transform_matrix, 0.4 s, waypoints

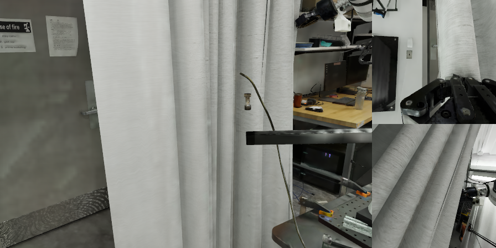R 498 -66 579, 82 30 -49, -34 94 2, 6. Camera -302 865 548, 83 -47 -30, -50 -87 0
matrix: -0.463 -0.337 0.820 0.498 -0.150 0.941 0.302 -0.066 -0.873 0.017 -0.487 0.579; gripper: 0.006

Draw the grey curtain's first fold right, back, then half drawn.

matrix: -0.470 -0.317 0.824 0.503 -0.161 0.949 0.273 -0.096 -0.868 -0.004 -0.497 0.580; gripper: 0.000
